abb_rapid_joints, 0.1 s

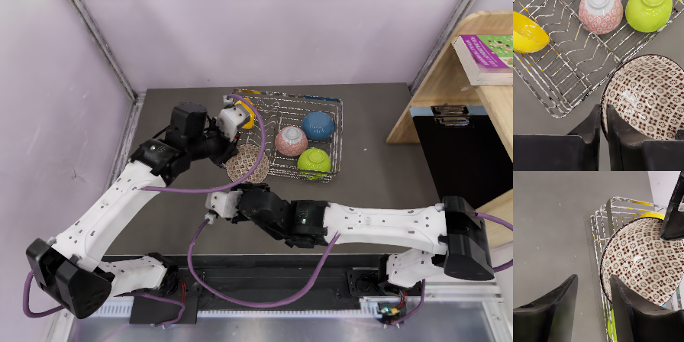R joints 76 87 63 -8 29 -32, 198 80 206, 63 62 -47, 72 -25 65, 35. L joints -29 72 68 -32 14 17, 303 100 246, 56 -60 -57, -77 -63 -9, 5. Camera -110 20 854, 49 3 -87, 0 -100 -4
T_ROB_R: MoveAbsJ [76.0,86.7,63.1,-7.8,28.7,-32.1], vmax, fine, tool0;
T_ROB_R: g_MoveTo 35.0;
T_ROB_L: MoveAbsJ [-29.3,71.6,68.0,-32.1,13.9,17.2], vmax, fine, tool0;
T_ROB_L: g_MoveTo 4.7;

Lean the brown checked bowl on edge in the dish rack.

T_ROB_R: MoveAbsJ [74.2,87.8,62.6,-4.1,27.7,-33.0], vmax, fine, tool0;
T_ROB_L: g_MoveTo 0.0;
